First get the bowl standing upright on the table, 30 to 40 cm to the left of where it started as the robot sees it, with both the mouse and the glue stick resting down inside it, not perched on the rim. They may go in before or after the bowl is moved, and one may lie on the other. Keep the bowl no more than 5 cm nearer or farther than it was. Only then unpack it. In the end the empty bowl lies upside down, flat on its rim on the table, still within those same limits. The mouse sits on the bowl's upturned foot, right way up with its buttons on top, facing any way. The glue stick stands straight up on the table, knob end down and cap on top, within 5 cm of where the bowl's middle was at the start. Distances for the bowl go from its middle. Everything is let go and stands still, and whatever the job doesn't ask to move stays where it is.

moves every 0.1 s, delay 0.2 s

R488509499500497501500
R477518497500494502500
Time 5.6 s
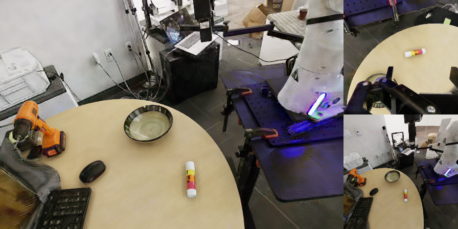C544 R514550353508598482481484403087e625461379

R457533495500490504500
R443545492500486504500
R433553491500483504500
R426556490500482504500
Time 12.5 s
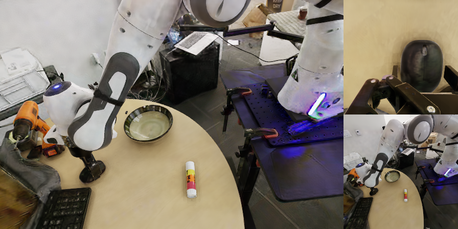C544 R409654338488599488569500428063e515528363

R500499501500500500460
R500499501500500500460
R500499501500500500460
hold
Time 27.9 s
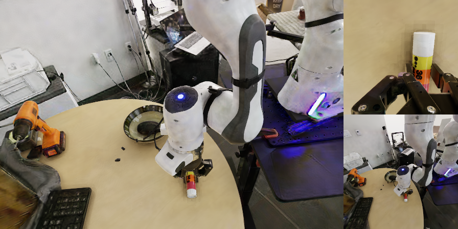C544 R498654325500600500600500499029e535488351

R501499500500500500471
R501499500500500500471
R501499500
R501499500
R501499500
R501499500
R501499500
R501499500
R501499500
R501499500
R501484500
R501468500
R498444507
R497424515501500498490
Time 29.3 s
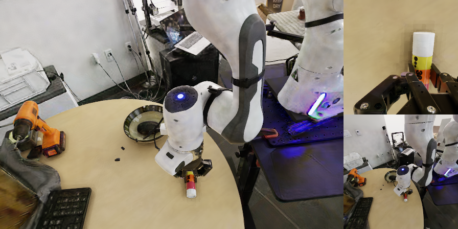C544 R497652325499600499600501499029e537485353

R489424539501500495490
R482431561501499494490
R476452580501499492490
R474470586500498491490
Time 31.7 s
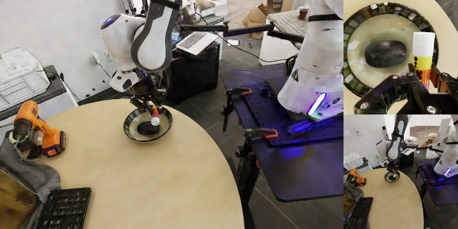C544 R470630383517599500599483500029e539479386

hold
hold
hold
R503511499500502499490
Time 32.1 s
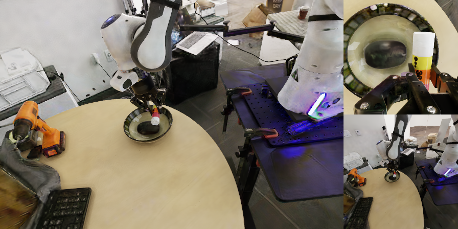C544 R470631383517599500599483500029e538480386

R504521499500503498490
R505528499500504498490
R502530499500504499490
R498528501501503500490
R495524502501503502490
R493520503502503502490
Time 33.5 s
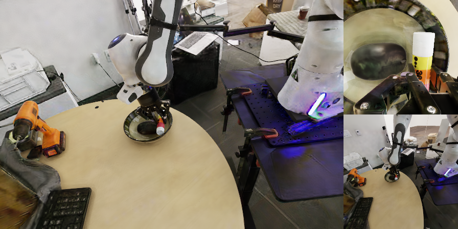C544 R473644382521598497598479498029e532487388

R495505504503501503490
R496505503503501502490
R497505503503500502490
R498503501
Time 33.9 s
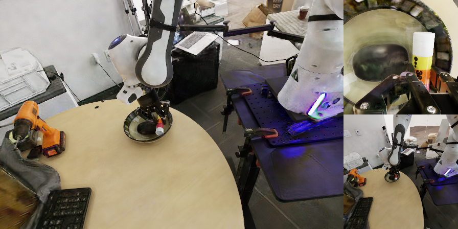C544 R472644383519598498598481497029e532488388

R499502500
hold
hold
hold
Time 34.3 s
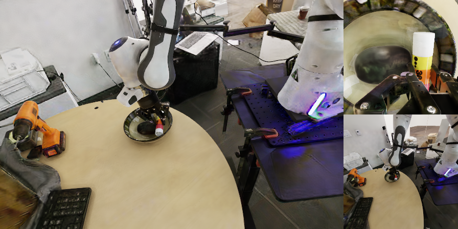C544 R471646382518598500598482497029e531489387

hold
hold
hold
hold
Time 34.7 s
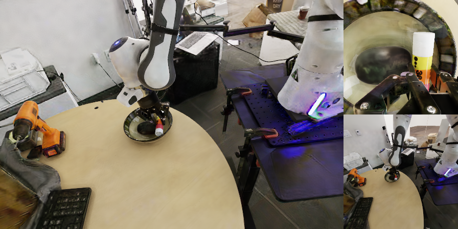C544 R471646383518598500598482497029e531489386

R501499500499500500514
R501499500499500500509
R501499500499500500509
hold
hold
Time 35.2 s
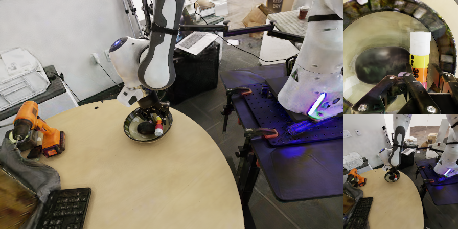C544 R471646383518598500598482497038e531489386

hold
hold
hold
R501499499
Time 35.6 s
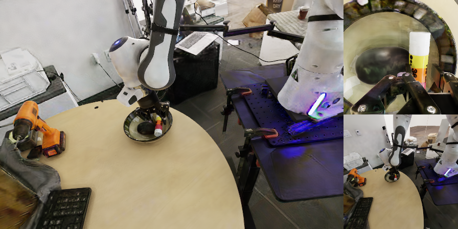C544 R471646383518598500598482497038e531489387

R501499498
R501499498
R501499498
R502499499
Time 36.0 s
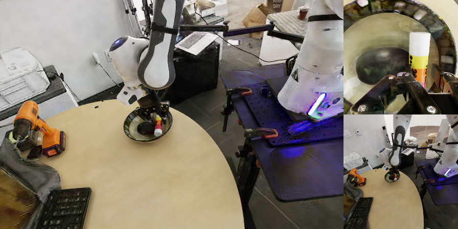C544 R471646383518598499598482497038e531489387

hold
hold
hold
hold
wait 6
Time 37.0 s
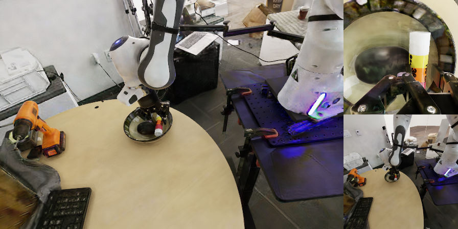C544 R471644383518598499598482497038e533487388

R499485500
R499469500500501499500
R495460511497518496500
R491456523494534493500
R486469536491550490500
R481484544490559489500
R477498546489564487500
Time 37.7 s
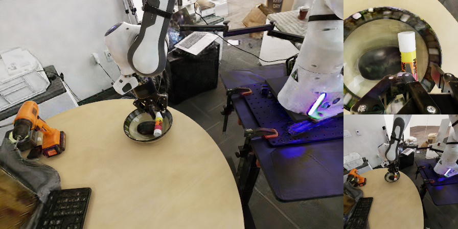C544 R471632388522596485591474466038e536484392

R475507544488566486500
R472512542488566485500
R471514542488565485500
R473513537489556486500
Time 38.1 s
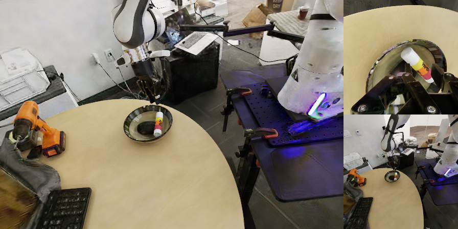C544 R467630400515591462555460426038e538485401

R475512532491548488500
R481510520494531491500
R486509510497517493500
R489508504499508495500
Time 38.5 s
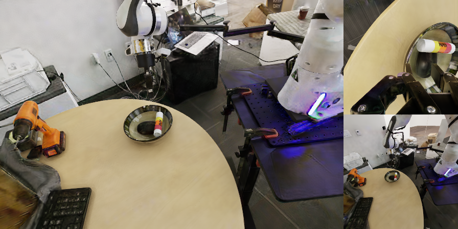C544 R462631410500585447506447415038e538490409

R490507501500504496500
R491508502500503497500
R492508502500502497500
R493508502500502497500
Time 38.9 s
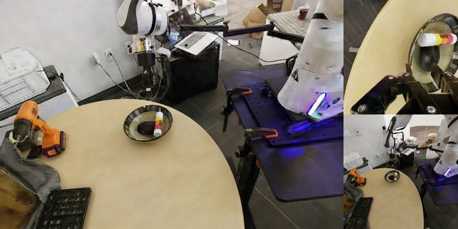C544 R461631411499584446502446416038e538492410

R496507502
R499505503
R501502503
R502499502
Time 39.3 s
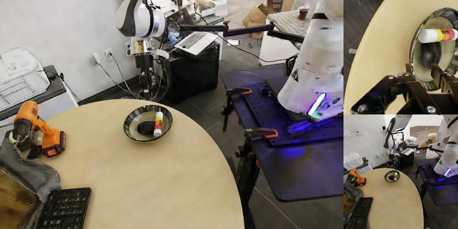C544 R459633410500584446499446416038e536493410

R502498502
R502498501
R502498500
R502498500
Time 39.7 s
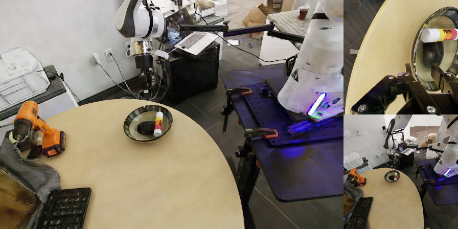C544 R459634411500584446499446416038e536494410

R502498500
R502498500
R502498500
R502498499
R502498499
R502498499
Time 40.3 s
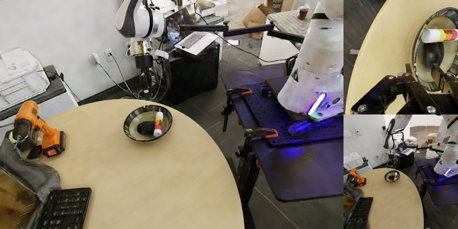C544 R459633411500584447499447416038e536494410

R502498499
R502499499
R502500499
R502500499
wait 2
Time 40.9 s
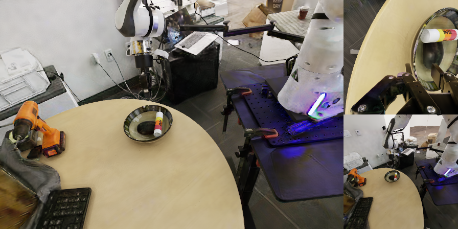C544 R459633411501584446499446416038e536494410

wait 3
R499511496
R500521492
R499521493
R496526491
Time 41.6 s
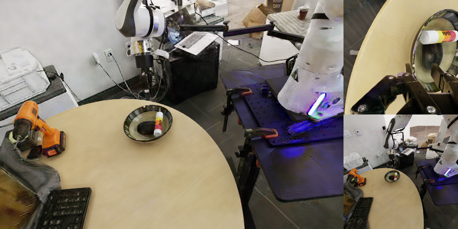C544 R461634410502584446499446416038e536494410

R493528491
R492528491
R492525492
R491522493501501503500
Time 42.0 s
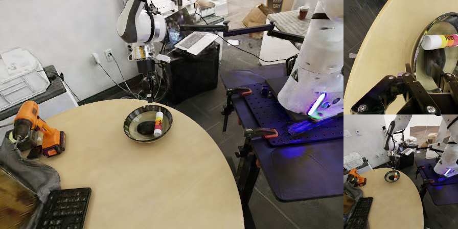C544 R462639407503585447499447415038e534496410

R491519494500501503500
R490518494500501503500
R491517495500501503500
R490517495500501503500
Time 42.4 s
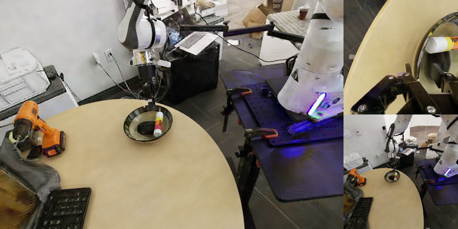C544 R462643405503585447499447415038e533498410

R490517495500501503500
R490515496500501503500
R490513497499501504500
R490510498499501504500
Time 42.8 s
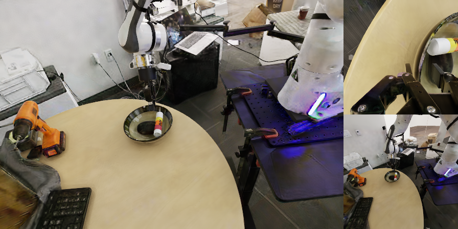C544 R462645404504585448499448415038e532499409

R490509499499501504500
R490509500499501504500
R490509500499501504500
R491508500499501503500
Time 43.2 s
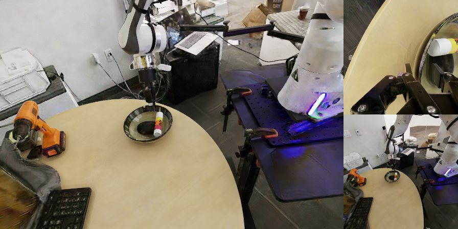C544 R461645404503585448499448415038e532500409

R493506500
R494503501
R496501502
R498499502
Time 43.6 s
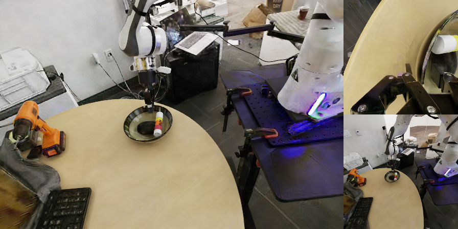C544 R460648403501585447500447415038e531501410

R500498501
hold
R501499499
R502499499
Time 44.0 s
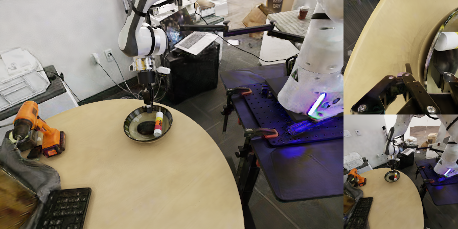C544 R459648404500585447500447415038e531502410

R502499499
R502499499
R502499499
R502499499
R502499499
R502499499
R502499499
R502499499
R502499499
R502499499
R502499499
R502499499500500499462
R501499500500500499462
R501499500501500500466
R501499501501500500476
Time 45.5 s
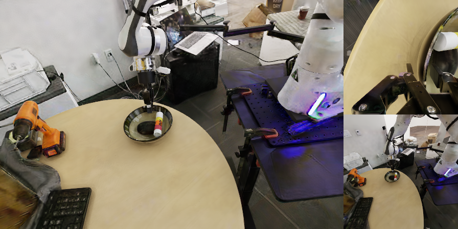C544 R459648404500584446500446416024e531502410

R501499501501500500486
R500499501501500500492
R500499501501500500492
R500499501501500500492
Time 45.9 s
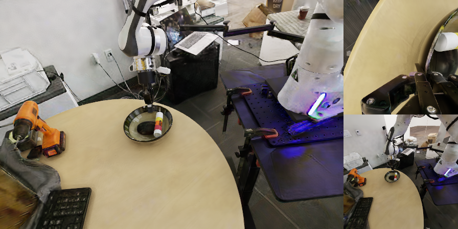C544 R459648404500585447500447415008e531502410

hold
hold
hold
hold
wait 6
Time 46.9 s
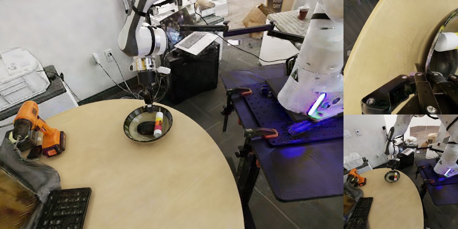C544 R459647403500585447500447415008e531501410

R500487501
R500474501
R500464490500498500492
R499457478499496500492
R499463461498494499492
R500472449497492499492
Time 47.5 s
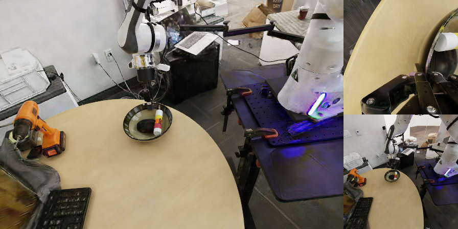C544 R459642404500586449502449414008e532498408

R501482443496491498492
R501489442496490498492
R500492444496490499492
R498492446496490499492
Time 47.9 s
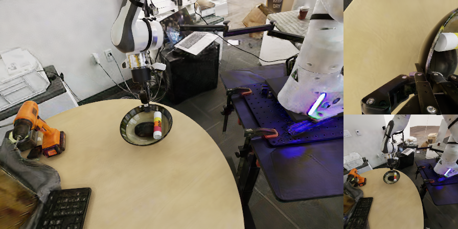C544 R459638388507586450510450414008e532493401

R497491461497494500492
R496491462497494500492
R495491460497493500492
R495491454497492500492
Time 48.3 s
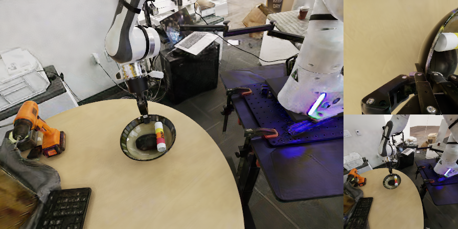C544 R460638376511586450517449416008e531493397

R495492462497494500492
R494492459497494500492
R494493457497493500492
R493494452497492500492
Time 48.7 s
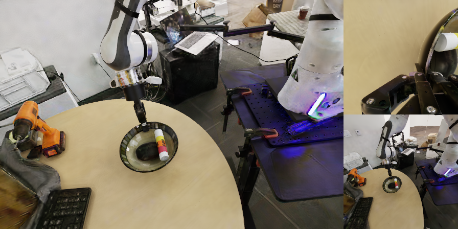C544 R460637364516586451524449418008e529493392

R492494461497494500492
R491495459497494500492
R489495457497494500492
R487496452497493500492
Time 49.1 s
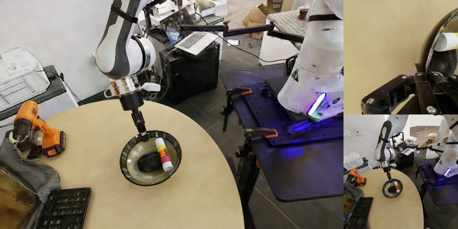C544 R461636353520586453531449420008e528493387

R487497460497494500492
R486498457496494500492
R487499455496493500492
R487499454496493499492
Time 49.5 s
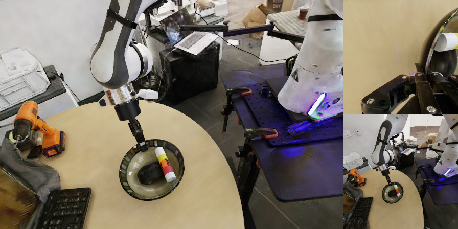C544 R461636343523587456537450422008e527493383

R487498449496495499492
R487498446496496498492
R487499446496498498492
R487500448496499498492
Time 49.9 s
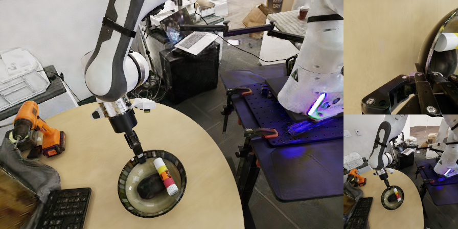C544 R460636331525587458543450424008e526495378

R488500461495500498492
R488507471495501499492
R488513480495502499492
R487512486496502499492
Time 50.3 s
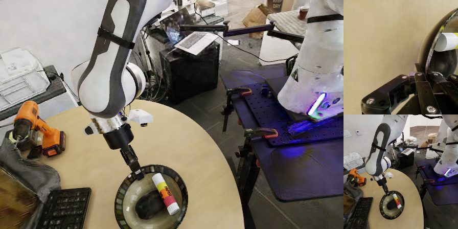C544 R460637319527587458544450425008e524498373

R487514488496502499492
R487514488496502499492
R487513488496502500492
R488510489496501500492
